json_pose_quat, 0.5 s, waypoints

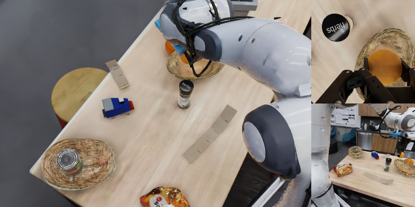R 552 -276 162, 1 1 -100, 97 -23 1, 51. Camera 148 269 997, 36 -35 -87, -70 -72 0
{"arm": {"position": [0.552, -0.276, 0.162], "rotation": [0.002, 0.786, 0.619, 0.008], "gripper": 0.051}}

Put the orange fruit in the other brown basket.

{"arm": {"position": [0.561, -0.348, 0.107], "rotation": [0.001, 0.790, 0.613, 0.003], "gripper": 0.011}}
